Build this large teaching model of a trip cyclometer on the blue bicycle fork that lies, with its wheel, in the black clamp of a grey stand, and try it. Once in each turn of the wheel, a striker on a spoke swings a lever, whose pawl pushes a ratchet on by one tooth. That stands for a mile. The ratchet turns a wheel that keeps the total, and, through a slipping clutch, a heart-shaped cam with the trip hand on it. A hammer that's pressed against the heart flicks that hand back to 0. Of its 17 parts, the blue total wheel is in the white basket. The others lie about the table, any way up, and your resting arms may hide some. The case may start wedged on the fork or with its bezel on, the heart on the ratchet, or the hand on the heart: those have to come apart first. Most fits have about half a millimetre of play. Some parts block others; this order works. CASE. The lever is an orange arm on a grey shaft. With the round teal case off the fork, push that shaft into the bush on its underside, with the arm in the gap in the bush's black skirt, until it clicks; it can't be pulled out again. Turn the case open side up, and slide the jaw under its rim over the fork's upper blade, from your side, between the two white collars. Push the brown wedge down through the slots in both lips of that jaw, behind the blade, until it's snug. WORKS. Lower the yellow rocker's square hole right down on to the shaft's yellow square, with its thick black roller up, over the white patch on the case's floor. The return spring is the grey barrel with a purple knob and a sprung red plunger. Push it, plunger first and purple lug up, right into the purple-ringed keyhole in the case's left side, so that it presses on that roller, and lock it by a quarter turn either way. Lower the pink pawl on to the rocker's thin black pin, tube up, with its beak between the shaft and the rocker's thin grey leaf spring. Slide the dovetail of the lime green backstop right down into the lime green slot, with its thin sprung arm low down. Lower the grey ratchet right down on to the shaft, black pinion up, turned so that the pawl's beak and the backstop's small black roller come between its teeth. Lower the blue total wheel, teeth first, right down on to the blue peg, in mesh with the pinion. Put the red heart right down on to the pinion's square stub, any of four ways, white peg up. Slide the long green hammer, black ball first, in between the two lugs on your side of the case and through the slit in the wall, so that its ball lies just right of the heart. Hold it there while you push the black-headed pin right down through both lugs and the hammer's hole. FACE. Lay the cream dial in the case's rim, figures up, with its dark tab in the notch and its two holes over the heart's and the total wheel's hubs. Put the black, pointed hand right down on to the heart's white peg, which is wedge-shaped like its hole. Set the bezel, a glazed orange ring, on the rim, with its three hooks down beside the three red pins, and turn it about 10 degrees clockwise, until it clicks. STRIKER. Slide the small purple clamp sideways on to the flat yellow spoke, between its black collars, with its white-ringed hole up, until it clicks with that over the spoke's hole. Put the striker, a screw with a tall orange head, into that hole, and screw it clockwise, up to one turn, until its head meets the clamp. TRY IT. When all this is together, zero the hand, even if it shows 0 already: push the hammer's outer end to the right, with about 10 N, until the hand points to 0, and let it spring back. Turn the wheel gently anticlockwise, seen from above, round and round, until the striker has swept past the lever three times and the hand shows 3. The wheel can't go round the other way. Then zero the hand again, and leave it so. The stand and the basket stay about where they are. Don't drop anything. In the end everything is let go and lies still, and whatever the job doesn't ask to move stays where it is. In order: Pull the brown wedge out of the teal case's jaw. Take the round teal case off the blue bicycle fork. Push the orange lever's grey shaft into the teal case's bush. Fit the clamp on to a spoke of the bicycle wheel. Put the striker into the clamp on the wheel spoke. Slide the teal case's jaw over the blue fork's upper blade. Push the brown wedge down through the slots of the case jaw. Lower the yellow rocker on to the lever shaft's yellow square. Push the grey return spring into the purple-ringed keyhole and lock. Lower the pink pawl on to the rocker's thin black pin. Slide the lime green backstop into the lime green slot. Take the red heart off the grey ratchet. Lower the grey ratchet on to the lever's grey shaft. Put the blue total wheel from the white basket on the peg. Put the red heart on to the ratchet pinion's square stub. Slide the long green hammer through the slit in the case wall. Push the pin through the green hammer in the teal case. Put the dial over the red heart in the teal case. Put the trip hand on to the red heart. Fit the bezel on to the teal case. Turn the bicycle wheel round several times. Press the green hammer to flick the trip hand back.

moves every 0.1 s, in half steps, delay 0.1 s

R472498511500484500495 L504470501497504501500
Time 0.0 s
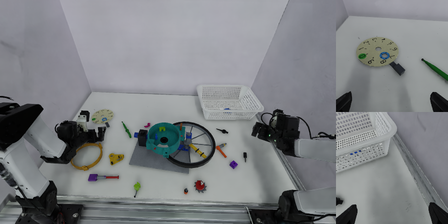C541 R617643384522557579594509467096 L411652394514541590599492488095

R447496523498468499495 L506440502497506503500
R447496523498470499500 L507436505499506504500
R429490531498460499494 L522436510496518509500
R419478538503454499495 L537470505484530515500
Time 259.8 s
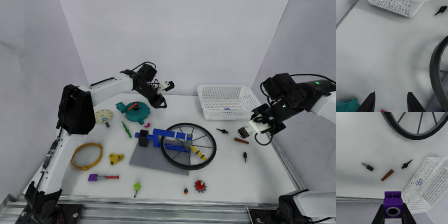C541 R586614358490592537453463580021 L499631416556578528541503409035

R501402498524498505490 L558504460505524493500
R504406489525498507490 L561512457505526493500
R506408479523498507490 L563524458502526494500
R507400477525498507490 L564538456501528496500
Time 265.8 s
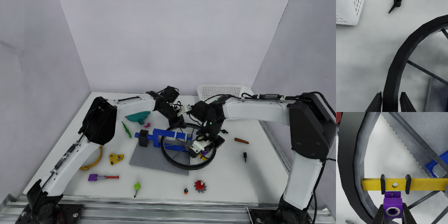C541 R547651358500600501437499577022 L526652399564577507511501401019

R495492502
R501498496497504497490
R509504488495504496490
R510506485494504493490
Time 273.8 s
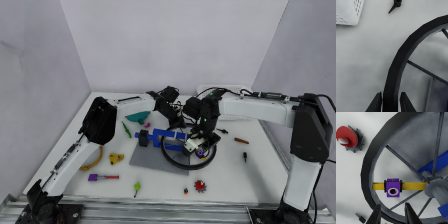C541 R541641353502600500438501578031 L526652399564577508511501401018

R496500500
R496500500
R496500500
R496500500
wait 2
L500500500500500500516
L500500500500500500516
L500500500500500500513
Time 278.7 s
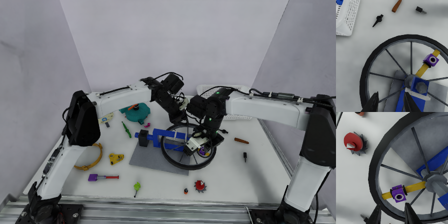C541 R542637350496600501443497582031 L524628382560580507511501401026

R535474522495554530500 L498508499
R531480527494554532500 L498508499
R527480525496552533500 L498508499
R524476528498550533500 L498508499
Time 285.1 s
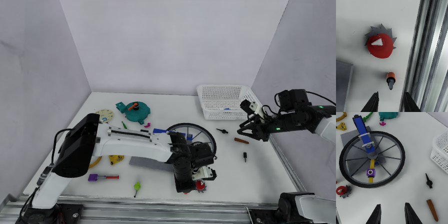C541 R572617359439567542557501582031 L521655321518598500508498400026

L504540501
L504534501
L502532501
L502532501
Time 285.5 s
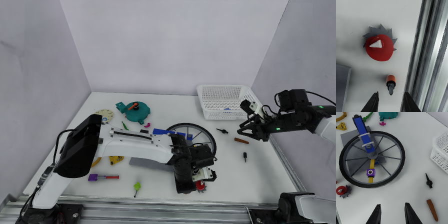C541 R572617359439567542557501582031 L522657321518598500508498400026

L502532501
L500530500
L498522499
L500508500
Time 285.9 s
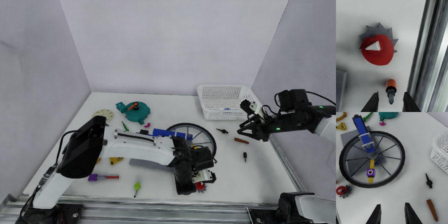C541 R572617359439567542557501582031 L522661321516599500508498400026

hold
L502494501
L502494501
L500494500
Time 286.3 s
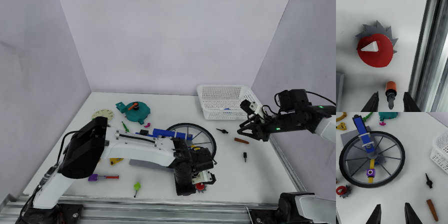C541 R572617359439567542557501582031 L522662321516599500507499400026

L500496500
L500494500
L500496500
L500496500
L500496500
L500496500
L500496500500500500474
L500496500500500500474
L500496500500500500486
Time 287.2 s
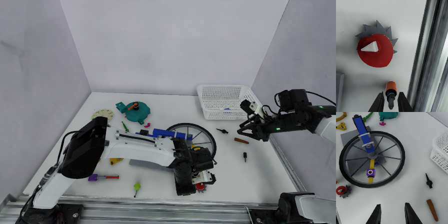C541 R572617359439567542557501582031 L522662321516599500507499400011

L500496500500500500492
L500496500500500500492
L500496500500500500492
L500496500
L500496500
L500496500
L500496500
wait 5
L502496501
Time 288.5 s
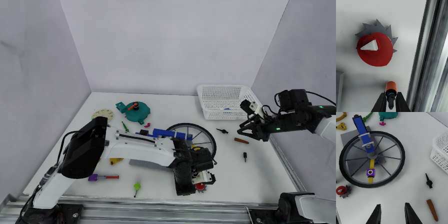C541 R572617359439567542557501582031 L521662321516599500507498400009

L504496501
L504496501
L504498501
hold
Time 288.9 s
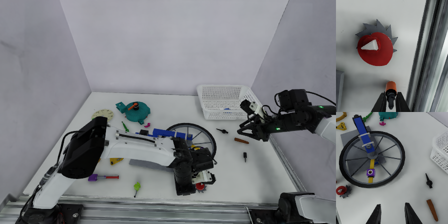C541 R572617359439567542557501582031 L521661321516599500507498400009

hold
L503470503501498496492
L505440504500498496492
L505428504500496496492
L513412516493486485492
L515412527488476476492
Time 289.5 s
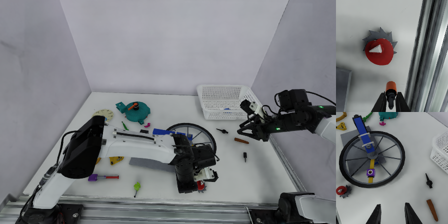C541 R572617359439567542557501582031 L523656321518598500507499400009

L517412539482466470492
L525410548477462464492
L526410555473460458492
L531412554470462455492
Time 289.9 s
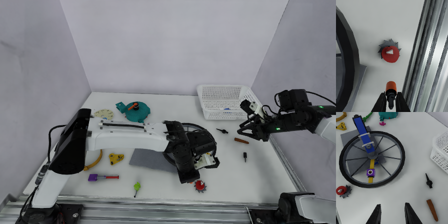C541 R572617359439567542557501582031 L525642327531595498520492402009

R489502513513492499500 L528420551469464452492
R477502528526482495500 L522434549469466452492
R466504539538474495500 L518448548467468451492
R458510544545468494500 L520450550467470451492
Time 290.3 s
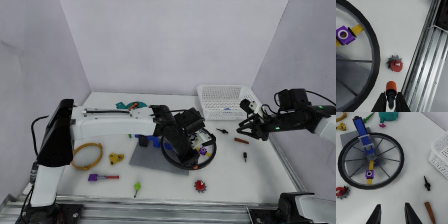C541 R571616360438566543555497584031 L527633333548588495531478408009

R456514543548466492500 L523448552467472447492
R453510540550466493500 L523446553468474443492
R450504537553464494500 L521446553469474441492
R448502532555464497500 L520444555471476442492
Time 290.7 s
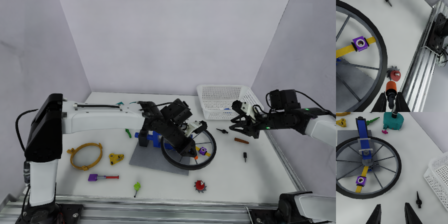C541 R565618366434560546542478588031 L527629341564577493539460417009

R446500529555464497500 L521442557471476440492
R444496524555464497500 L521440557472478438492
R444494519556464498500 L510440557472478438492
R444494513556466498500 L503436555473480436492
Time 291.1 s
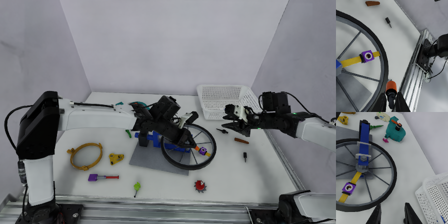C541 R559619371429551548528458586031 L528626349579561494539442429009

R444494507556466498500 L482428549475486435492
R445494505556466498500 L464418544479490432492
R446492501556468500500 L442410534481496431492
R450492496555470502500 L431406523484500430492
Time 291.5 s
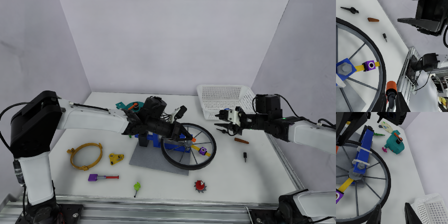C541 R551619373423542548514438577031 L524623356591541497532425441009

R462492494544476502500 L443416510490504441492
R465490491540478500500 L439420496495508445492
R467490490540480502500 L430424487498510450492
R465496485538480501500 L413432480498512450492
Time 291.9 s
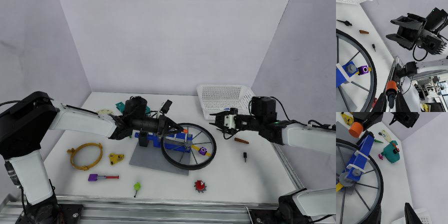C541 R546617374418533547506424565031 L515616359598519498515416448009

R462500477542476501500 L433440485500510461492
R458496476547476501500 L459450489504508472492
R456492470553474501500 L483460487505508481492
R455490466557474502500 L487474489505506487492
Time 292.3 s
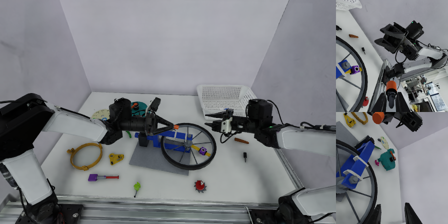C541 R541617372414525543500414551031 L507610358600504496502413450009

R458488463559474503500 L487486489504506491492
R462486460560476505500 L488492491503504493492
R463484456560476505500 L489494494502504494492
R465482452561476508500 L492492499
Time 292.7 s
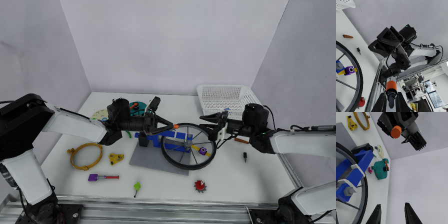C541 R534616368409515538496404529031 L507609356600501494498414450009

R468480448561478508500 L495494502
R472480443562480511500 L496498505
R474478439562482511500
R475478441558482511500 L499504502
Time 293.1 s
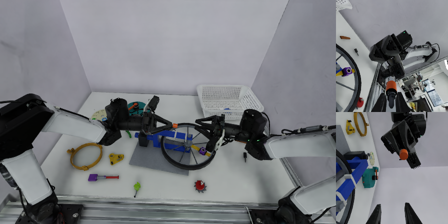C541 R529614363405504530497400504031 L506607356600499493495414449009

R481480454548488509500 L499506502
R482484468536492507500 L499504502
R483490477526494505500
R481496482518496503500
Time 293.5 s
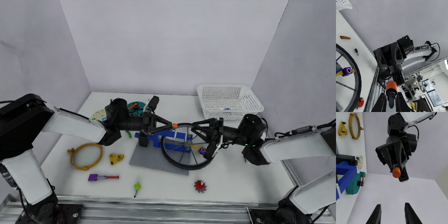C541 R525611358403495523501401483031 L506607356600499493495414449009

R482498487516498504500
R483494489514498503500
R483488494515500506500
R482484497515502506500
